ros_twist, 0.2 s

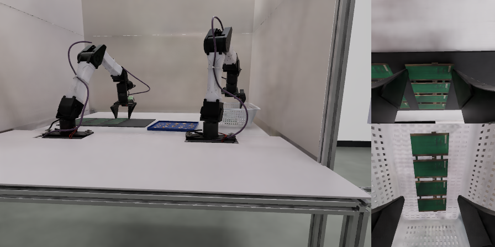R 357 -426 87, 46 -3 -89, -3 -100 2, 94. L 402 211 21, 16 -1 -99, -2 -100 1, 79. Camera -890 -273 226, 98 8 -18, 8 -100 0

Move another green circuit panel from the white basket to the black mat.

right_twist: {linear: {x: 0.001, y: 0.001, z: -0.002}, angular: {x: 0.01, y: -0.02, z: 0.01}}
right_gripper: {position: 0.095}
left_twist: {linear: {x: 0.000, y: 0.000, z: 0.000}, angular: {x: 0.00, y: 0.00, z: 0.00}}
left_gripper: {position: 0.037}
